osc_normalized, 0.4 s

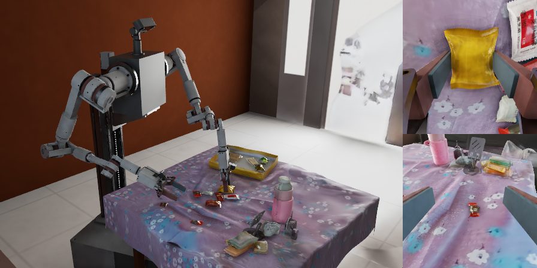R 399 -411 118, 94 -1 -35, 0 -100 3, 78. L 506 -104 15, 16 -8 -98, 9 -99 10, 49. Camera 949 -1676 884, -32 88 -34, 94 34 0

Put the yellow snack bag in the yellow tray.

[0.000, 0.000, 0.000, 0.000, 0.000, 0.000, -0.99, -0.004, 0.006, 0.040, 0.000, 0.000, 0.000, -0.15]
